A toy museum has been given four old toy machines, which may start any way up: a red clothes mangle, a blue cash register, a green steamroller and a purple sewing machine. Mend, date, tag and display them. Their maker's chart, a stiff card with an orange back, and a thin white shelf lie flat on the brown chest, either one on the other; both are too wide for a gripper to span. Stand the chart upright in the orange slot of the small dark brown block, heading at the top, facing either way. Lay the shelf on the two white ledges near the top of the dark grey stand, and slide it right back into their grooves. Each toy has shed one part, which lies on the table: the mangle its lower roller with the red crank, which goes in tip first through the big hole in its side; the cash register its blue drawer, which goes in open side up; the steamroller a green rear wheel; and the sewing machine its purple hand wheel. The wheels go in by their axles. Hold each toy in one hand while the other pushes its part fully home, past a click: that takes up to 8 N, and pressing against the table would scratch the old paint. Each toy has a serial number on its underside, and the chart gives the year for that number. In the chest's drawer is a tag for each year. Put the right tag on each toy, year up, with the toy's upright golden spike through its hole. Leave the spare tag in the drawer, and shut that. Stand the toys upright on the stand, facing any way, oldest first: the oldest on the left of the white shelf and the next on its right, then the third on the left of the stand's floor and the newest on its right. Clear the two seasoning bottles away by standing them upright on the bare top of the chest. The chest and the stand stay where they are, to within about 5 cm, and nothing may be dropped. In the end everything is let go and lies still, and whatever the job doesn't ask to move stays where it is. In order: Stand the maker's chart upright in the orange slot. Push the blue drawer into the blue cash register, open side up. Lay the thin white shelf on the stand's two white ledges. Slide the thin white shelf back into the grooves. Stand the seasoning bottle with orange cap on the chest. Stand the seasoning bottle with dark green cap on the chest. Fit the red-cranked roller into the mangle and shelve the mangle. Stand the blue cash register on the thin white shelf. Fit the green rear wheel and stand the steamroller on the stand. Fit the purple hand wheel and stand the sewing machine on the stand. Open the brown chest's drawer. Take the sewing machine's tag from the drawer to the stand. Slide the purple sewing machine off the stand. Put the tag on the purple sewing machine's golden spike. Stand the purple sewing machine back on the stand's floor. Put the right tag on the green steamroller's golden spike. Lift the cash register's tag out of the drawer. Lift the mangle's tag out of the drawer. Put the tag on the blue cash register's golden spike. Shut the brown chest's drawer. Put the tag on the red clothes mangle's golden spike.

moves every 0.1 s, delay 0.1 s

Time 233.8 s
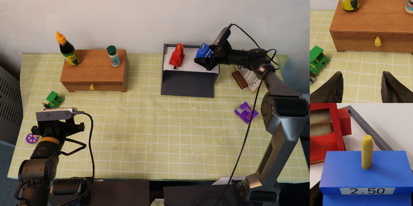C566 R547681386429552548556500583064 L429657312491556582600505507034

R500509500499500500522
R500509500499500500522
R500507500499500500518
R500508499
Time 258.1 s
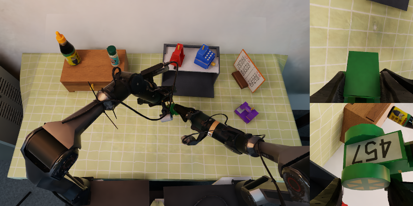C566 R521679324427527563451415479042 L513676329550586512585449509030

R505500498 L498501501
R503501498 L498502502
R503502498 L498502502
R503502499 L498502501
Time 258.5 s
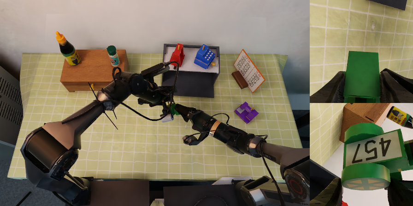C566 R522678324427527562451415479042 L513675328551585512585448508030

R503502499 L498502501
R503502499 L499501501
R502501499 L498501501
R500500500500500500490 L498501501
L498502501
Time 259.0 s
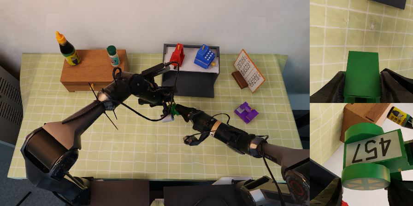C566 R522678323427527562451415479042 L513675328551585511585448508030

L498502501
L498501501
R500500500500500500514 L498501501
R500500500500500500513 L498501501
R500500500500500500511 L499501501
R498497500
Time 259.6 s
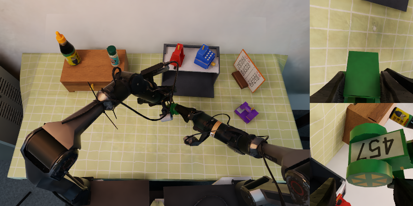C566 R522679323427528562450416480053 L512675329550586512586449508030

R498496501 L503500497
R498496501 L503500497
R498496500 L503500498
R498496501 L502500498
R498497501 L501500499
R498496501
R498497501
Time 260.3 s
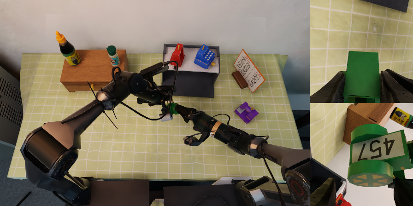C566 R522679323427528562450416480054 L512675329550586512586449508030

R499498500
hold
hold
hold
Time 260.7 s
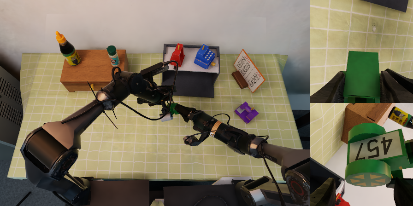C566 R522679323427528562451415480054 L512675329550586512585449509030

R510496493
R520493485
R527493482495503501500 L507504492503504494490
R530497483489507501500 L514508484507507489490
R528500492484512502500 L514515486513506488490
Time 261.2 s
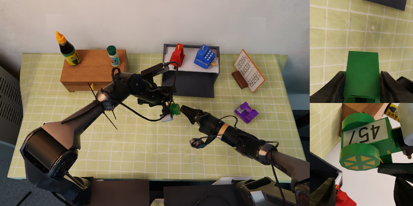C566 R528674320427526563452414480054 L513676328553584512584446506030

R527503500482516502500 L512517492518503489490
R526503505482518503500 L507511498514501493490
R526500508483520505500 L503503501508500496490
R527496510485521506500 L502506511511496500490
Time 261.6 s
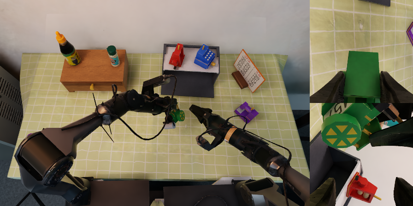C566 R535673319436534569455411502054 L517682325563575520578437494030

R527494509486521507500 L502514519516493503490
R527493508488521508500 L504520527520491506490
R527492507489521508500 L505523532521490507490
R528490506491521509500 L502518522514493506490
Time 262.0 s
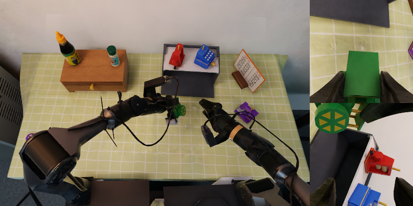C566 R543670322449539577466409524054 L519685331559571538579440489030

R529488506491522510500 L499511511507497504490
R529487504493522511500 L502508513508496506490
R521492503495515508500 L502508509508498503490
R521493502495515508500 L503510515512496505490
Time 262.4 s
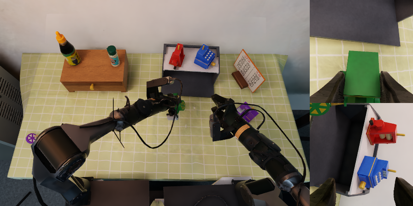C566 R551666324463540584483408536054 L519689337553570549583446488030

R515495501496511506500 L504506513511497502490
R520492500497514507500 L505502509509499500490
R524489500497516509500 L504500503504501500490
R528487499497519512500 L503504508509498503490
